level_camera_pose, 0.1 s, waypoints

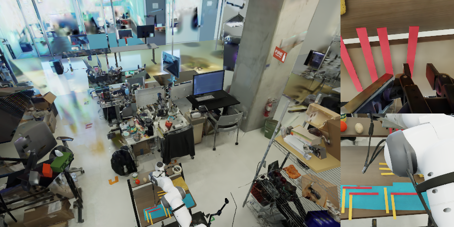R -143 1877 1410, -10 94 32, -96 -1 -29, 29. Camera 2040, 0 57 82, 100 0 0
R464969603490594532404499471029

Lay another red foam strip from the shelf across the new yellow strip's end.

R465973604491594532404500473030
